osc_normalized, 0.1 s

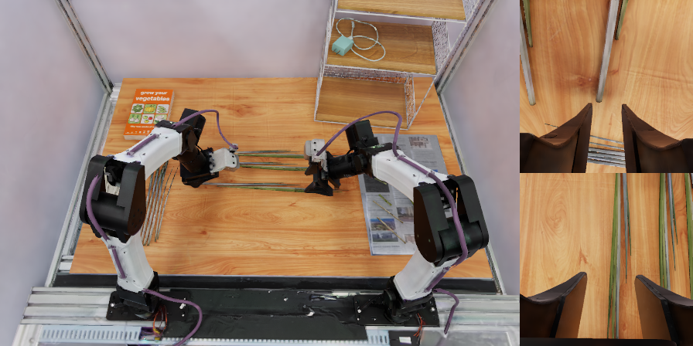R 318 -100 85, 5 85 -53, 100 -2 6, 46. L 343 215 39, 7 -22 -97, -99 -13 -4, 23. Camera -168 8 960, 50 2 -86, 2 -100 -2

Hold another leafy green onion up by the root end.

[0.002, 0.008, -0.002, 0.000, 0.000, 0.009, -0.09, 0.015, -0.012, -0.007, -0.002, -0.002, -0.028, 0.44]
